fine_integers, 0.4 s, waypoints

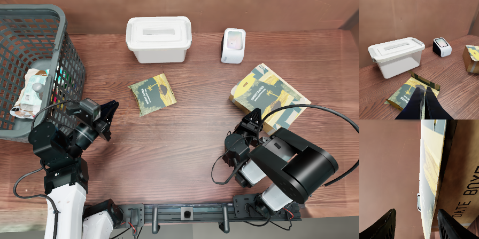R 294 -252 109, 81 -58 -9, -6 6 -100, 44. L 306 193 246, 78 -61 -15, -61 -79 2, 0. Camera 60 29 792, 33 -3 -94, -8 -100 0
29382,-25214,10947,-8803,17352,-15761,4353,30628,19342,24566,19876,-6662,17039,0

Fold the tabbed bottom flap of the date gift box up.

29313,-25006,10590,-9195,17217,-15669,4692,30627,19340,24559,19892,-6646,17030,0
